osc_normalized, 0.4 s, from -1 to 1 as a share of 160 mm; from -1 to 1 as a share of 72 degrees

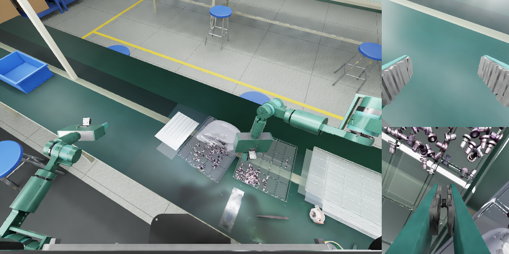R 428 -277 15, -20 0 -98, -2 100 1, 8. L 563 455 104, 76 -2 -65, -1 -100 2, 80. Base. Camera 61 -2 842, 56 0 -83, 0 -100 0

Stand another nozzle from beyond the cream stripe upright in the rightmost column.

[-0.006, 0.000, 0.081, -0.005, 0.002, -0.093, 0.91, -0.002, 0.001, -0.002, 0.000, 0.000, 0.000, -1.00, 0.000, 0.000, 0.000]
